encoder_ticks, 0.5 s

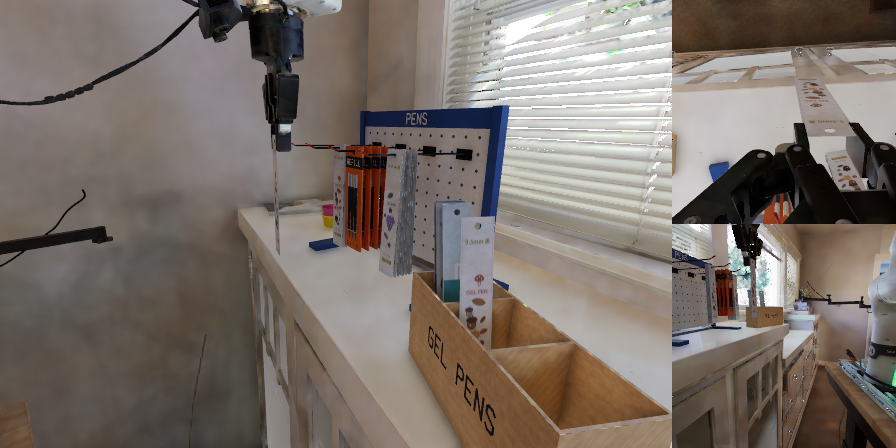R joints -9 -14 9 -115 1 100 23, 483 0 242, -2 -1 -100, 40 92 -2, 33. Camera 163 -463 272, 66 70 -27, 73 -68 0
1944,1885,2149,743,2055,3188,2315,33

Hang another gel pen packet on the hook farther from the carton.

1962,1959,2159,808,2048,3205,2234,19
